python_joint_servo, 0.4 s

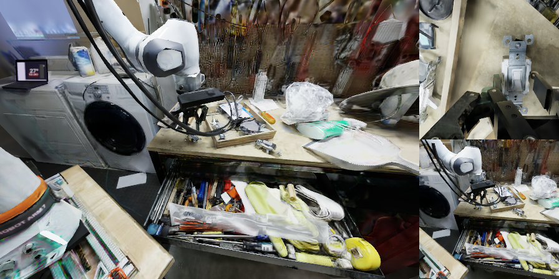R joints -4 3 -8 -141 1 145 -76, 469 -98 41, 0 0 -100, -89 46 0, 43. Camera 103 -462 372, 64 49 -60, 59 -81 -2
arm.servo_j([-0.065, 0.045, -0.138, -2.459, 0.024, 2.535, -1.335])
arm.gripper.move(0.043)

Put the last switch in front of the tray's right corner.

arm.servo_j([-0.094, 0.258, -0.140, -1.944, 0.129, 2.128, -1.075])
